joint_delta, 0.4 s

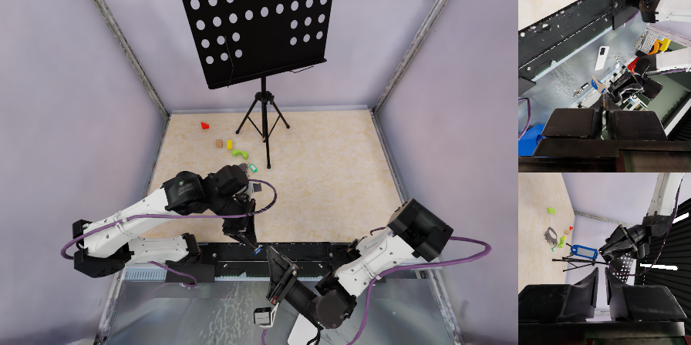R joints 128 81 34 52 76 -110, -27 13 268, 62 78 1, -19 14 97, 14. L joints -64 64 73 -70 31 -59, 0 57 272, -29 -60 -74, -12 -75 65, 2. Camera -111 19 860, 48 3 -87, 0 -100 -4

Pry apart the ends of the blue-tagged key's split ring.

R500500500500500500499 L501496496504503500498
